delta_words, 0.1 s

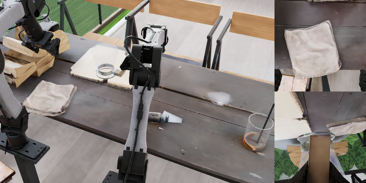R -55 733 1103, -74 63 23, -40 -13 -91, 22. L -352 647 1069, 16 94 29, 90 -2 -43, 94. Camera 877, 0 62 79, 100 0 0

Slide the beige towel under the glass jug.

R right 32 up 13 away 6 tipaway 2 cw 3 close 22 L left 4 down 45 away 12 tipnear 3 ccw 1 tipleft 3
